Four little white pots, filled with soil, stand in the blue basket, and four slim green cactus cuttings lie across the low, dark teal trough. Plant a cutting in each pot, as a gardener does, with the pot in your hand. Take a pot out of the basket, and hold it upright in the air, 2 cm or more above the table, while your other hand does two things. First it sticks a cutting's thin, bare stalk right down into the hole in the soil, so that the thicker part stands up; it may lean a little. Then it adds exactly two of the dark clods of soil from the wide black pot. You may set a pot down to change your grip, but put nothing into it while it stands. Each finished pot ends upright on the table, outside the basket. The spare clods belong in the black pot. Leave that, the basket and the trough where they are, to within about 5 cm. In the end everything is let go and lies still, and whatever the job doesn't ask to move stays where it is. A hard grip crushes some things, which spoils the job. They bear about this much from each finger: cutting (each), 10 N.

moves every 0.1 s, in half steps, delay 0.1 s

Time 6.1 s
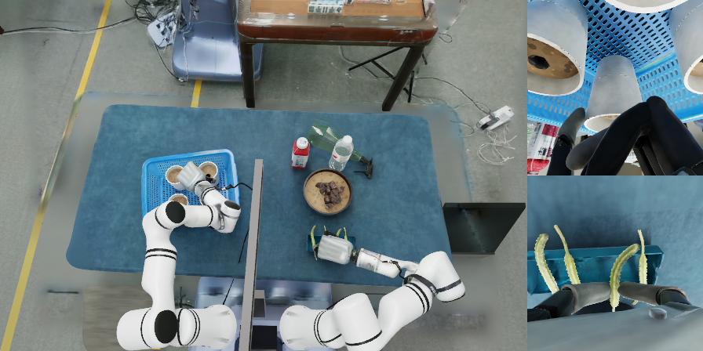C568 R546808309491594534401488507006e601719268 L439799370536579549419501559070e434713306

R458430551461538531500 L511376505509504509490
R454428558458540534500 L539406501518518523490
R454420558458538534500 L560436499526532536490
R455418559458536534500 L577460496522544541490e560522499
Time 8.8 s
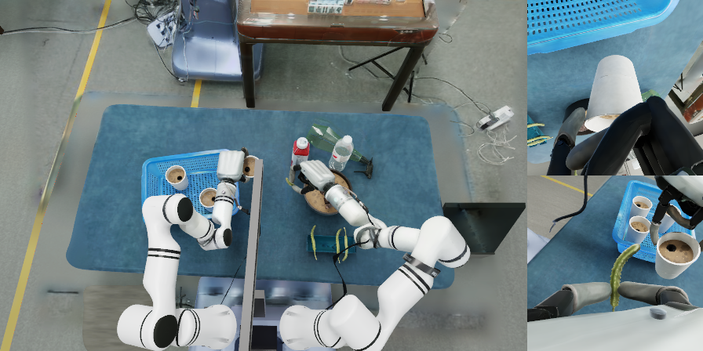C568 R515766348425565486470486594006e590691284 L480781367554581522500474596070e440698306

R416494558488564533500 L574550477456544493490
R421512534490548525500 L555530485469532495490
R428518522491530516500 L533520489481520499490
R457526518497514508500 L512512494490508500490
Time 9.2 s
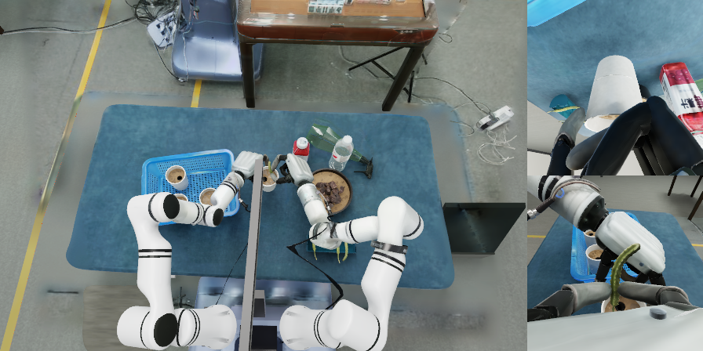C568 R498766358413549510508494600006e573699299 L493790363559579486526497597070e434695306

R480538508498506503500 L504504498
R503542507
R504538505
R505522504
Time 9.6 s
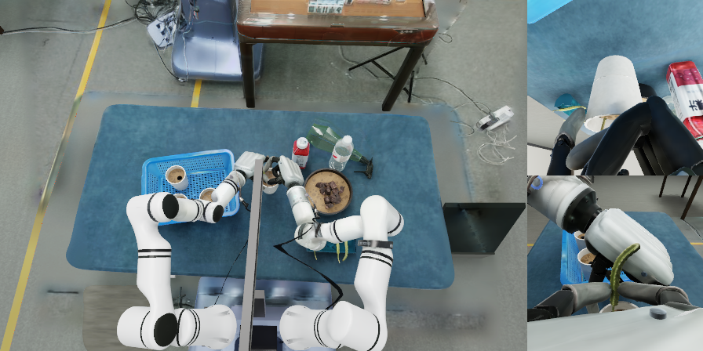C568 R494773359413547513512496599006e566707302 L495790362559579483528500596070e434695306

R503508502
R503500502
R503500502
R503500502
R503500502
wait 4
R502506501
R502512501
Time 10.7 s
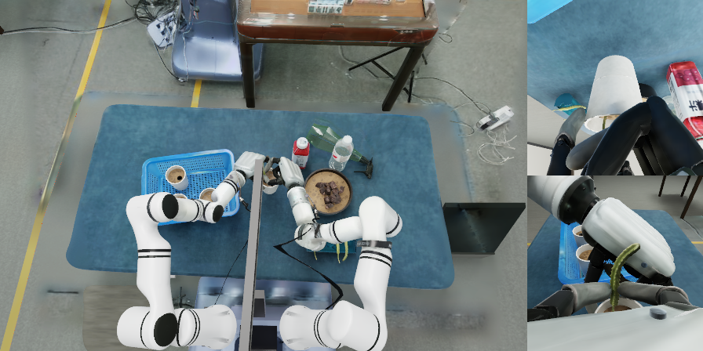C568 R494775360413547513512496599006e566709302 L494790362559579483528500596070e433695306

R500516500
R498514499
R498514499
R498514499
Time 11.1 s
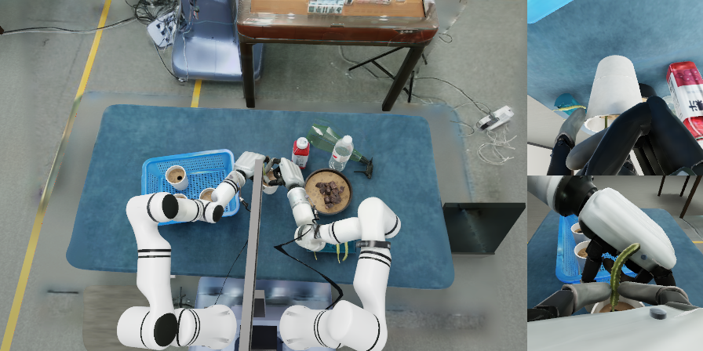C568 R495778360413547513513495599006e566711302 L494791362559579483528500596070e433695306

R498516499
R500516500
R500516500
R500514500
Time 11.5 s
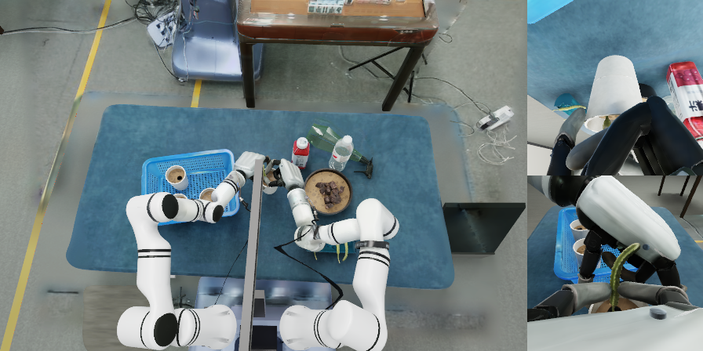C568 R495781360413547513513495599006e566713301 L494791362559579483528500596070e433695306

R498516499
R498514499
R498508499
R498504499
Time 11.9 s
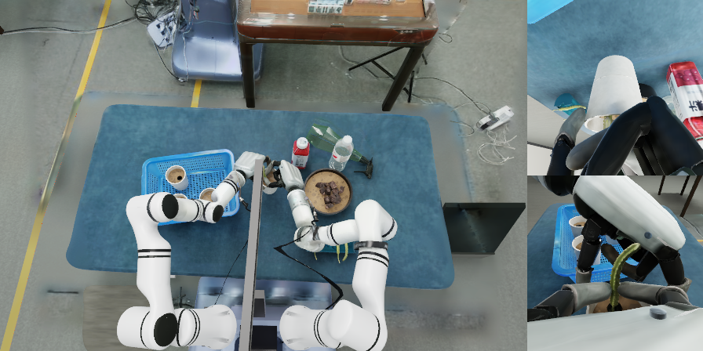C568 R495783360413547513513496599006e565715301 L494791362559579483528500596070e433695306

hold
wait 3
R498500499500500500516
R498500499500500500516
R498500499500500500508
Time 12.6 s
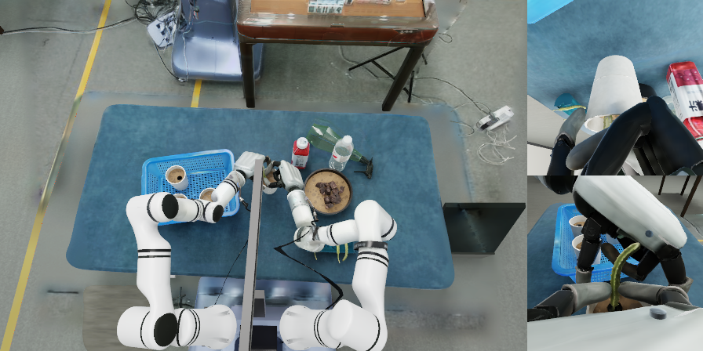C568 R495783360413547513513496599009e565715301 L494791362559579483528500596070e433695306

hold
hold
hold
R522492496
R545484493
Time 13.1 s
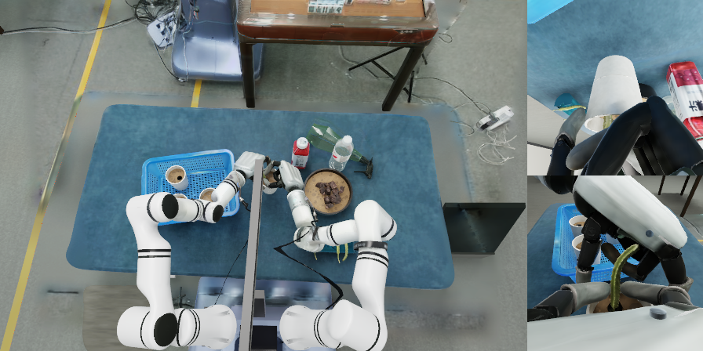C568 R495783360413547513512496599012e566714301 L494791362559579483528500596070e433695306

R593492498492502480508
R623504500484504461508
R640522507480498449513
R636540507478486445511
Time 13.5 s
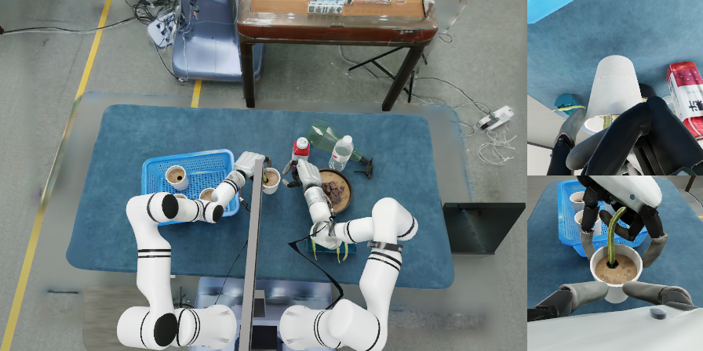C568 R514783359423563509512500599017e574703298 L494791362559579483528500596070e433695306

R637552508489476453514
R637552508499468460511
R643564497506472455514
R640560497512478449511
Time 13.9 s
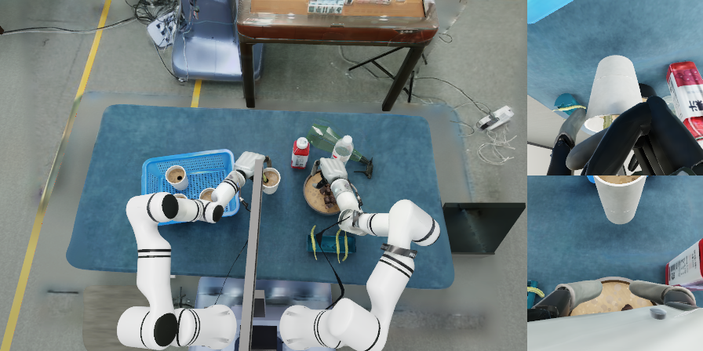C568 R541793361448586495496504600031e580695294 L494791362559579483528500596070e433695306

R618566494511492451510
R604570496509502450507
R566556498505504466506
R538538502500502483500
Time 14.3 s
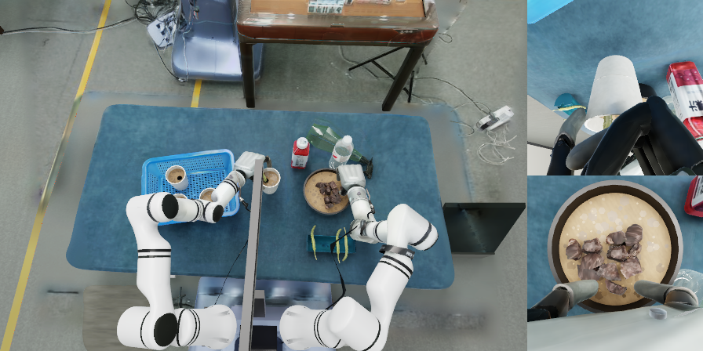C568 R564807360481598498491500600039e582703294 L494791362559579483528500596070e433695306

R516516504500500493500
R507506500
hold
hold
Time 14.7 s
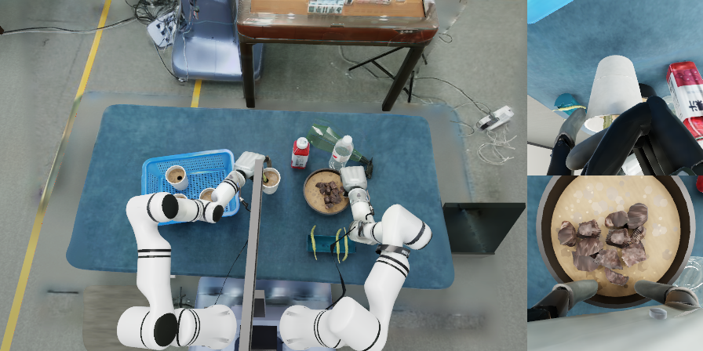C568 R567810360486599498491500600040e580707295 L494791362559579483528500596070e433695306

hold
R503506500
R502512501
R500516500
R500510500
R500510497
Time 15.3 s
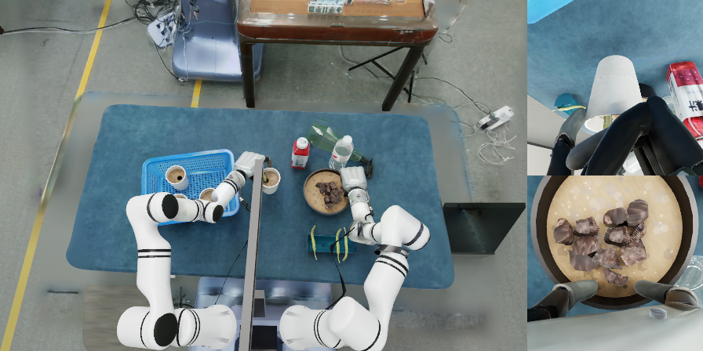C568 R568812360486599499491500600040e580709295 L494791362559579483528500596070e433695306

R500512500
R500516500
R500510500
R500512497
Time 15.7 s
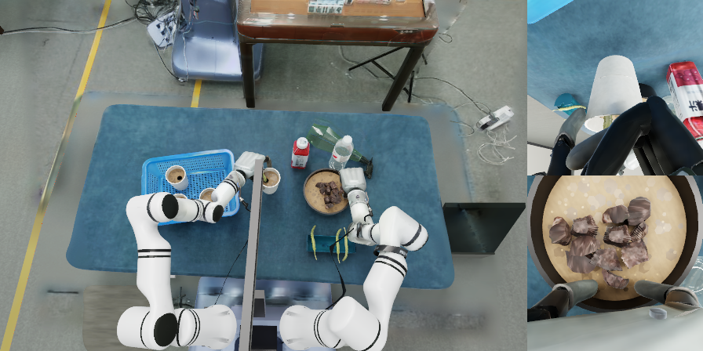C568 R568814360486599499491500600040e580711295 L494791362559579483528500596070e433695306

R500514500
R501516498
R500510500
R501504498
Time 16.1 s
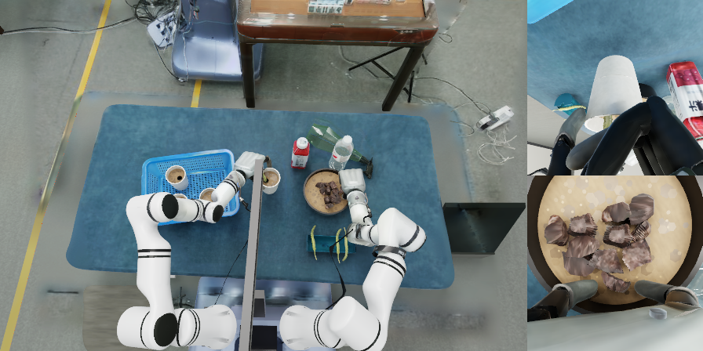C568 R568816360486599499491500600040e579713295 L494791362559579483528500596070e433695306

hold
hold
hold
R500504500500500500478
R500506500500500500478
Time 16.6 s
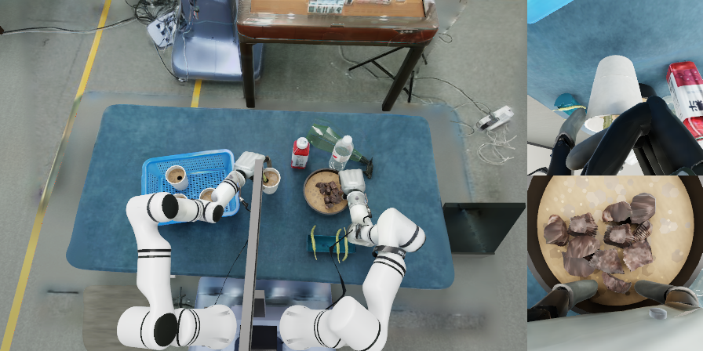C568 R568817360486599499491500600040e579714295 L494791362559579483528500596070e433695306

R500510500500500500476
R500510500500500500489
R498508499500500500488
R498506499500500500492
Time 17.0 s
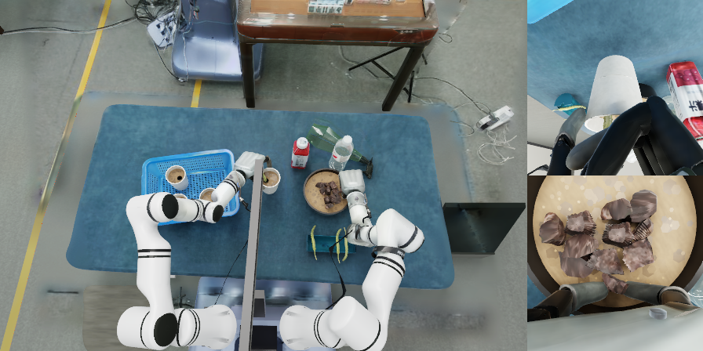C568 R568818360486599499491500600013e579715294 L494791362559579483528500596070e433695306

R498506499500500500493
R500506497499500502493
R500488497
R499470494
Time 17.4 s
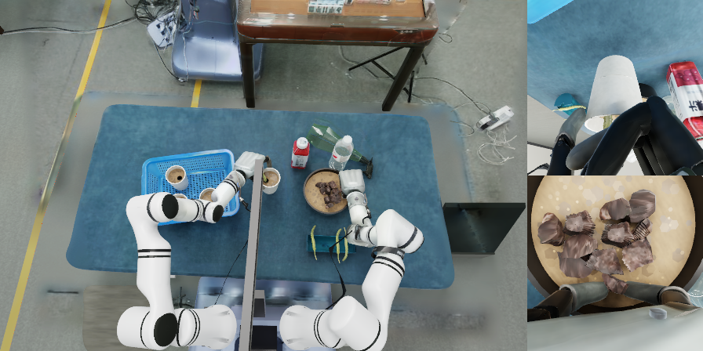C568 R568818361486599500491499600013e579716294 L494791362559579483528500596070e433695306

R498442499500518500493
R498422503501538498493
R494424505502552501493
R495436504500558503493
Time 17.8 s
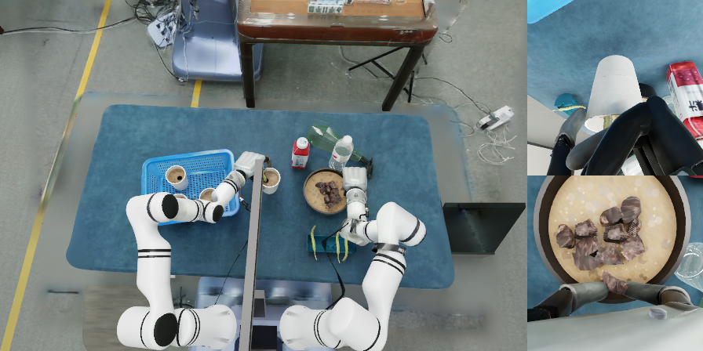C568 R568807360487599501509500600013e576706297 L494791362559579483528500596070e433695306

R494458501500544503493
R493472503502528501493
R498488499500512500493
R496496499
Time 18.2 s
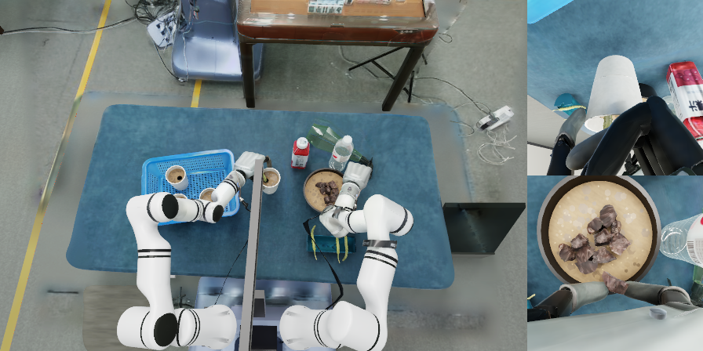C568 R568799360487599505535500594013e569701301 L494791362559579483528500596070e433695306

hold
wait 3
R485490497502502504493
R472482495503502510493
R437464489508504520493 L517500497
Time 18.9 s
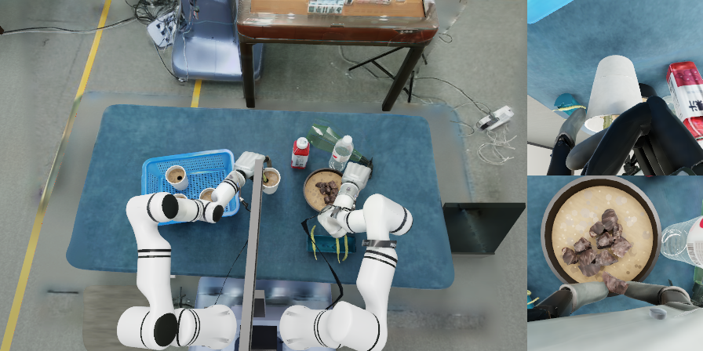C568 R566798359485599506536500593012e568700301 L494791362559579483528500596070e434695306

R412450481512508528493 L532500496
R392442479514506535493 L565500492
R390440478516506536493 L586500490
R399446479514506532493 L595500487
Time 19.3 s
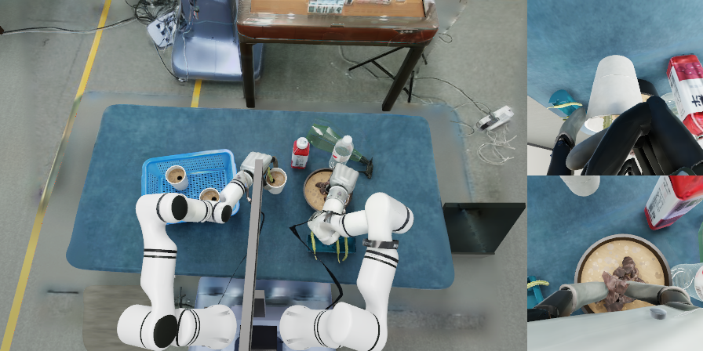C568 R548788356465592516541500591012e567696301 L503791362559579483528500596070e440695306

R405454481515504528493 L593500488
R420486494509502519493 L567502489
R433510508504500508493 L547502489
R452518515 L518504496
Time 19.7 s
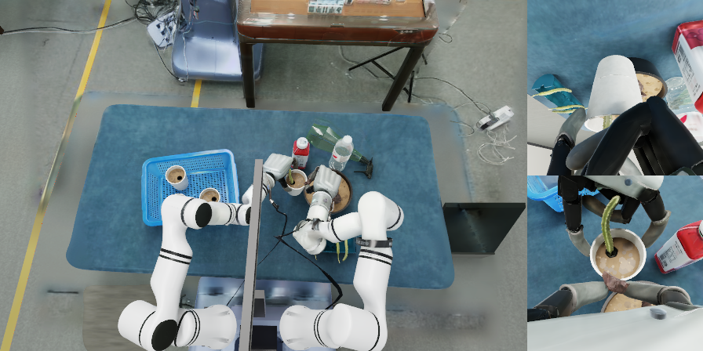C568 R531782354450583524543500590012e562698303 L518790360559579483528500596070e453697304

R463518513 L508500499
R484512508
R493504503
hold
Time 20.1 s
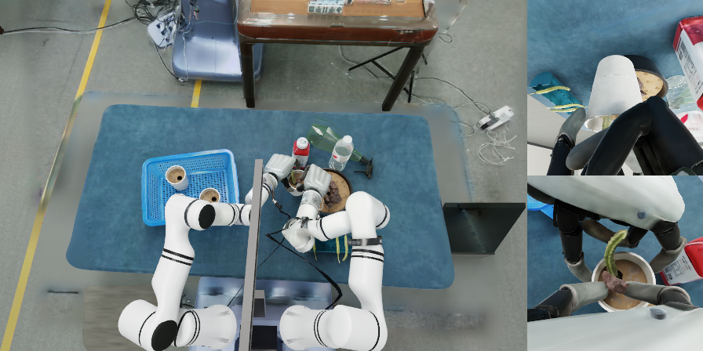C568 R525785356450583525543500590012e557702304 L520790360559579483528500596070e455697303

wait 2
R498502499499500502524
R498502499499500502524
R500500500500500500514
R502500501500500500505
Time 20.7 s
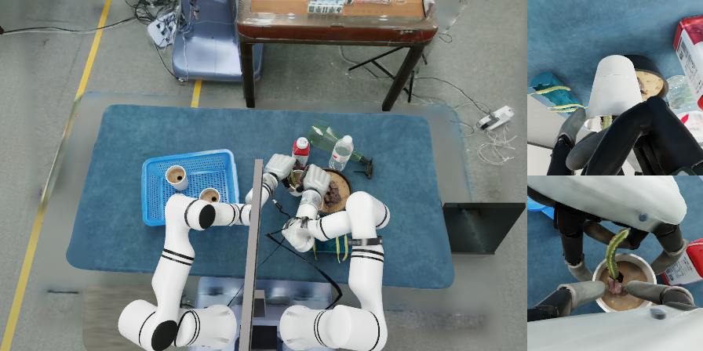C568 R524785356449583524543500590023e557702304 L520790360559579483528500596070e455697303

hold
hold
hold
R517492493 L484500501
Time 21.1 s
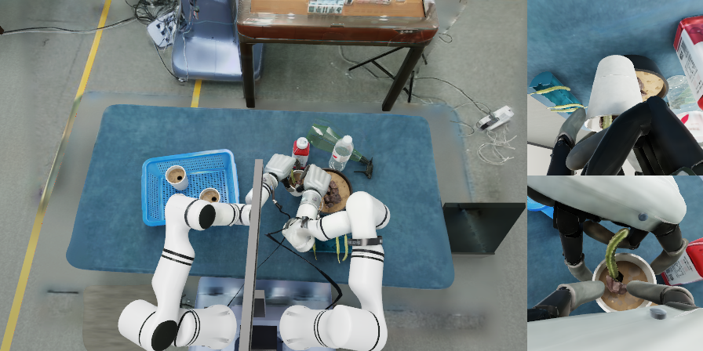C568 R525785356449583524543500590024e558701304 L520790360559579483528500596070e454697303

R533486485 L466500503
R558510495489510487510 L434500509
R575534509480518476510 L415498512
R569566530476526468518 L406498514
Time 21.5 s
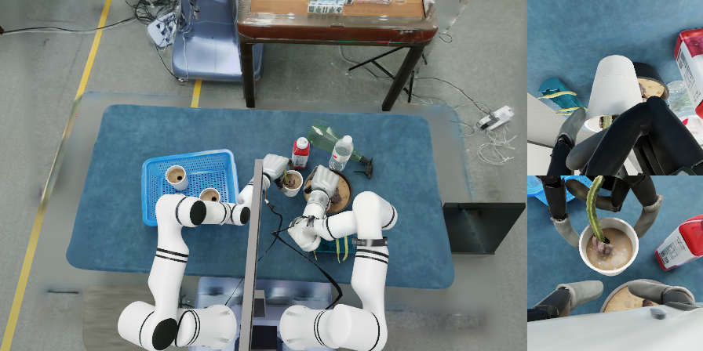C568 R534786355456587522547501588029e559701304 L512791360559579482528501596070e448696305

R558592539472532463515 L407498512
R539596535477530466514 L431498510
R529588531484526474509 L453500508
R516566519490514483506 L479500502
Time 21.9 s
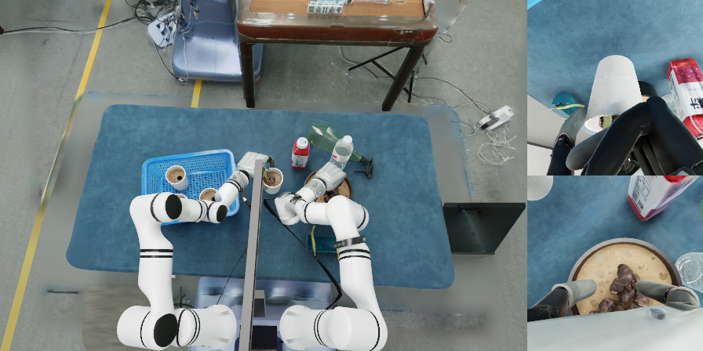C568 R546802362484598512564501577044e546712305 L496790362559579483528500596070e435695306

R505544511496508492500 L490500500
R499518504
R496506499
hold
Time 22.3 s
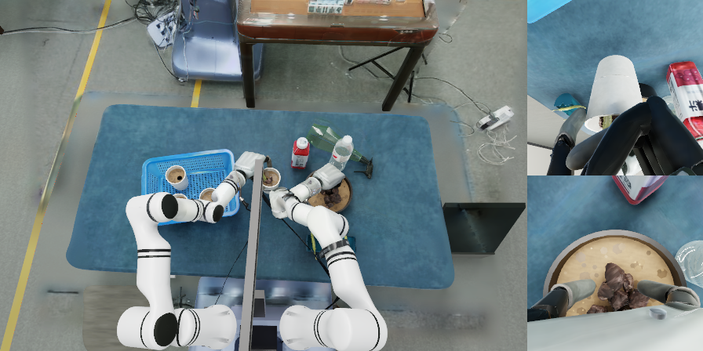C568 R548810364490599509568500573046e537723302 L495791362559579483528500596070e433695306

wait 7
R500506500
R500512500
R500516500
R502518501
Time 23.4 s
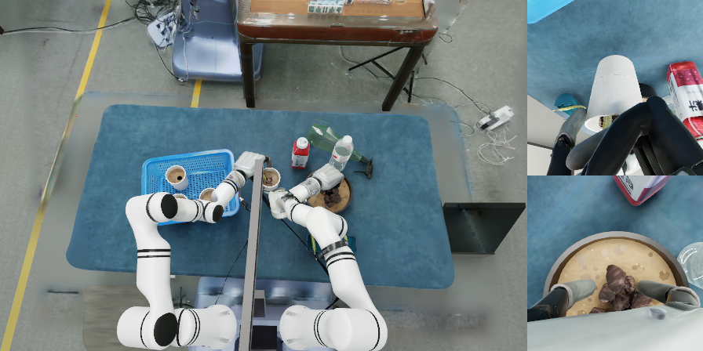C568 R547811364490599510568500573046e536724302 L494790362559579483528500596070e433695306

R503518500
R503516500
R503510500
R504510501
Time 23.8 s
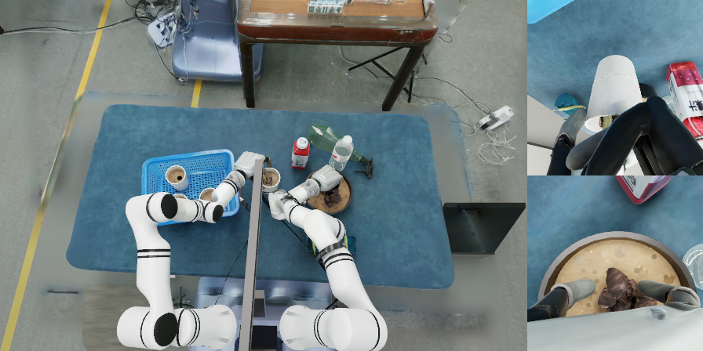C568 R547814364490599510568500573046e535727301 L494790362559579483528500596070e433695306

R504514501
R504516498
R503510500
R504504501
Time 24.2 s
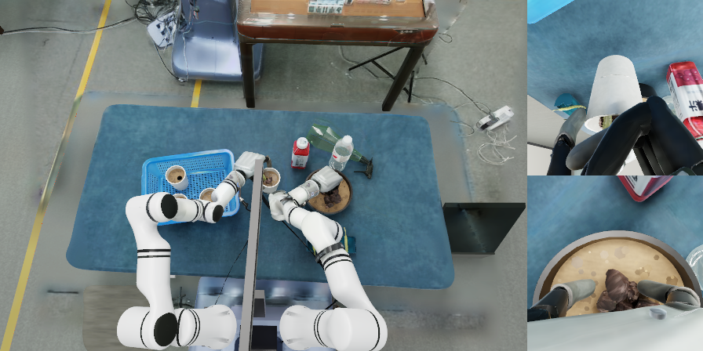C568 R547816364490599510568500573046e534729300 L494790362559579483528500596070e433695306

hold
hold
hold
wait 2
R500504500500500500473
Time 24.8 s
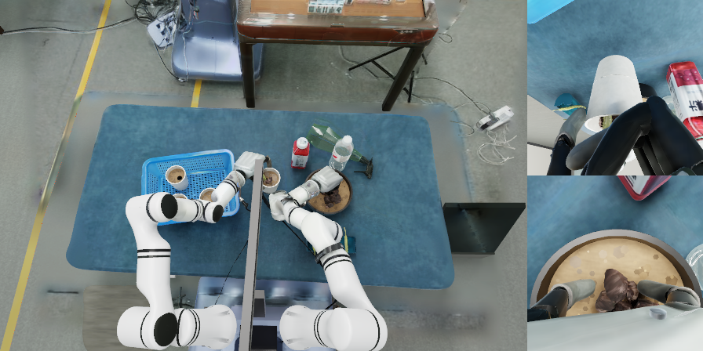C568 R547817364490599510568500573046e534729299 L494790362559579483528500596070e433695306

R500508500500500500473
R500510500500500500473
R501510498500500500489
R501508498500500500488
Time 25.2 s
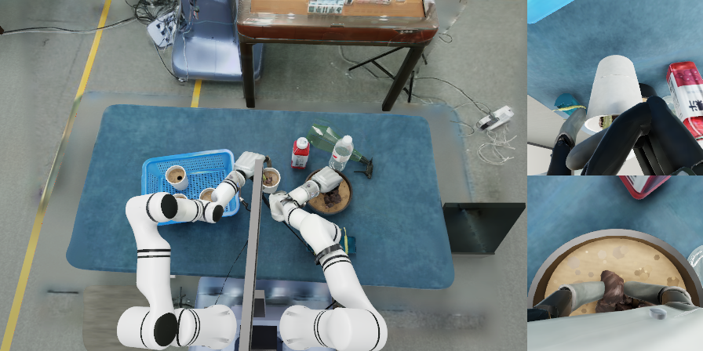C568 R547818365490599510568500573016e533730299 L494790362559579483528500596070e433695306

R500508500500500500490
R500508497499500502490
R496508495499500502490
R496492495
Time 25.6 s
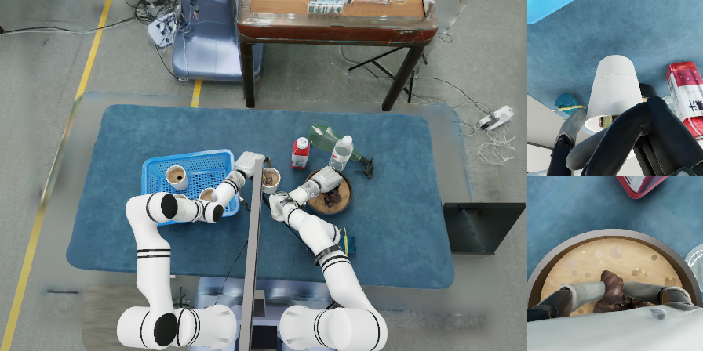C568 R548818365491599510568499573015e534731299 L494790362559579483528500596070e433695306

R496476495
R500444497499486502490
R502422501500470500490
R509422501501458498490
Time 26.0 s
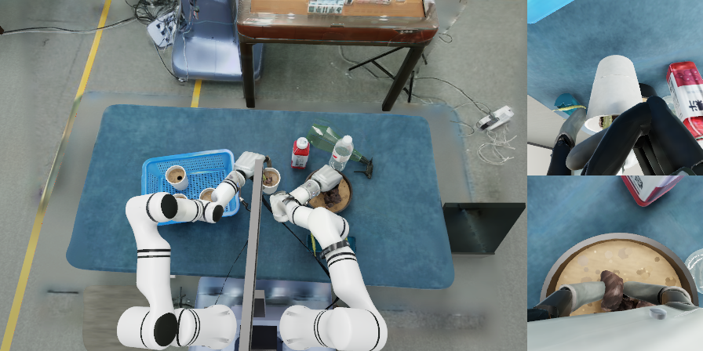C568 R546811364488599509563501578014e540723302 L494790362559579483528500596070e433695306

R504436501500450500493
R504458498498462499494
R503472500500476500494
R498488499500488500494
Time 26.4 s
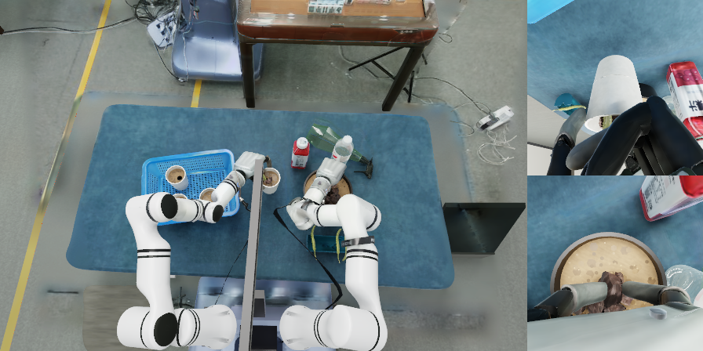C568 R547800364487599505538500592011e554708305 L494790362559579483528500596070e433695306

R503496500e497488500
hold
hold
hold
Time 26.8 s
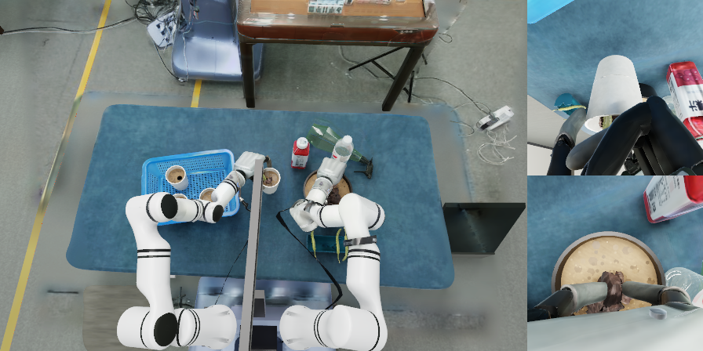C568 R547799364487599505535500594011e555705305 L494790362559579483528500596070e433695306

hold
R494490498501500506494
R490484497505500511494
R479466492509496521494 L517500497
R469452485511494530494 L532500496
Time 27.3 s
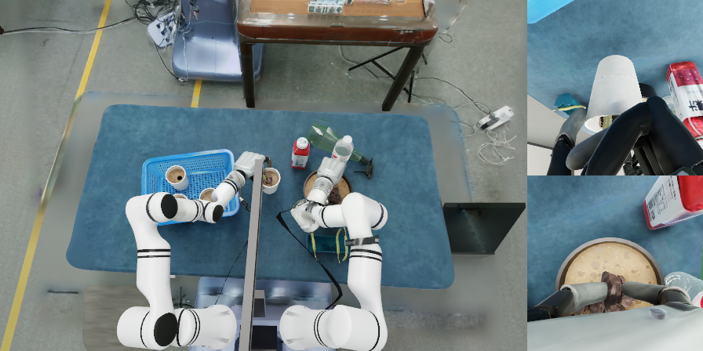C568 R545797364481598507535500594011e558703304 L495790362559579483528500596070e434695306

R462436485513492537494 L565502492
R454432482512490541494 L585500492
R456448486510492534494 L597500489
R457466491509494529494 L591500489
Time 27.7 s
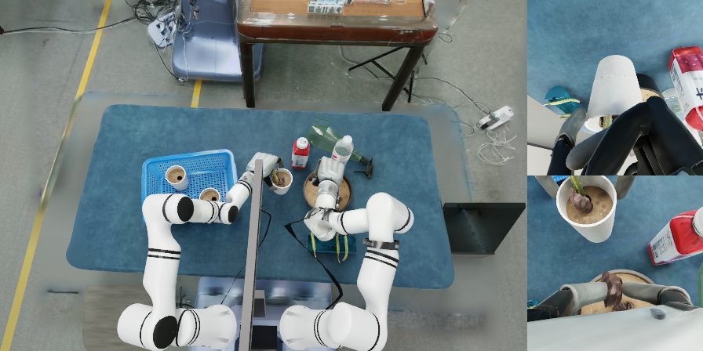C568 R538786361458590513530500595011e568695301 L505790361559579483528500596070e442696306

R454494499506496516494 L567502489
R457512506503498507494 L546502491
R461516509 L520504497
R475514507 L507502497
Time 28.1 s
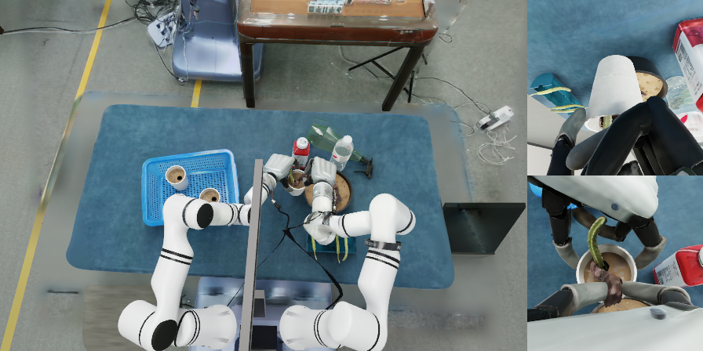C568 R528784361446583515527500596011e569697300 L519790360559579483528500596070e454697304

R489508505
R496502502
hold
hold
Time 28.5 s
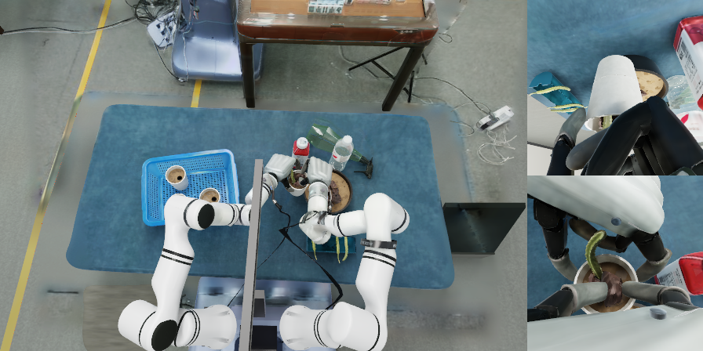C568 R526785361446583515528500596011e567699301 L520790360559579483528500596070e454697303

hold
R500500500500500500525
R500500500500500500525
R500500500500500500515
R500500500500500500505
hold
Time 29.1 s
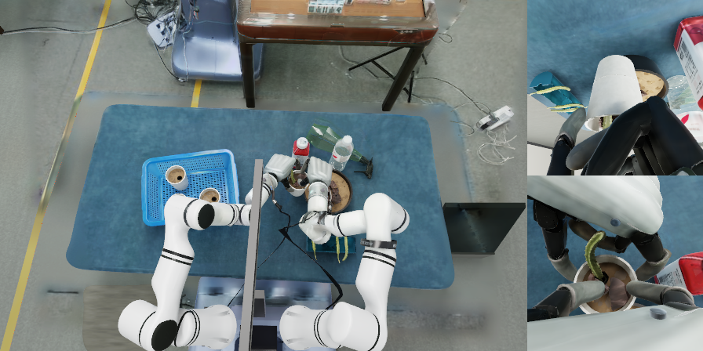C568 R526785361446583515528500596024e567699301 L520790360559579483528500596070e454697303

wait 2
R507498497
R512494497
R533488489 L483492493500502500490
R546484484498502499500 L466482485500504500490
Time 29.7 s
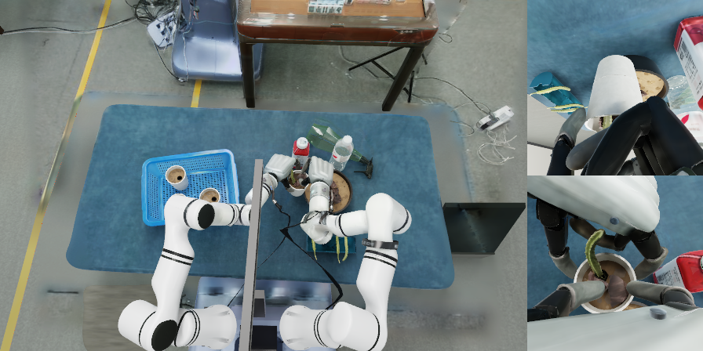C568 R528784361446583516527500596024e568698301 L519790359559579482528501596070e452696304

R557492469489510492500 L426462476502508497490
R554500455481518489500 L400448465504512495490
R541510450475524487500 L382450452502514497490
R529518449473528483500 L383454443502516497490
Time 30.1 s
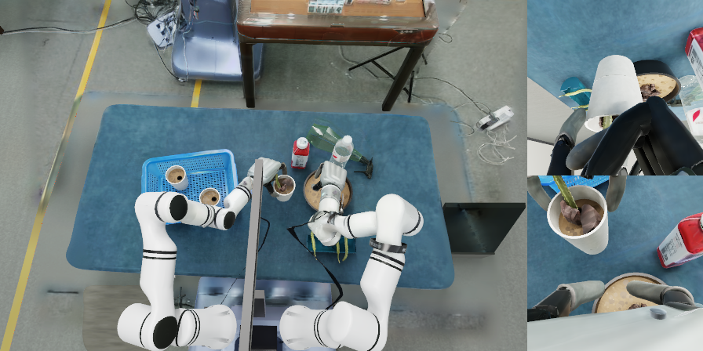C568 R538783354452587512536507593024e570692299 L504784352559578478535500594070e437689304

R523524448474530481500 L383468433501518498490
R524528443477532481500 L383480426501518498490
R526530440481534479496 L389492415500520500490
R527532438486534475500 L392500407500522503490
